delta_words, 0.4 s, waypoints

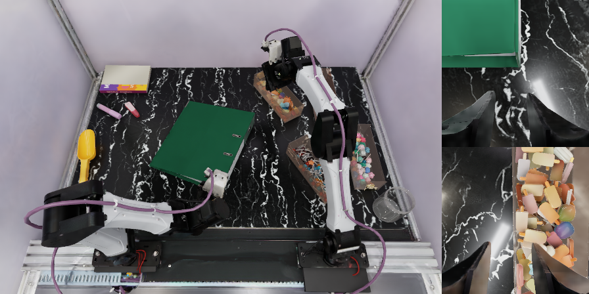R 174 837 762, -32 75 57, 87 1 48, 33. L -33 897 343, 31 56 77, 92 3 -39, 29. Camera 949, -1 86 51, 100 2 0

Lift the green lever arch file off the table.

R right 1 down 33 near 1 ccw 1 close 1 L right 16 down 10 away 20 cw 1
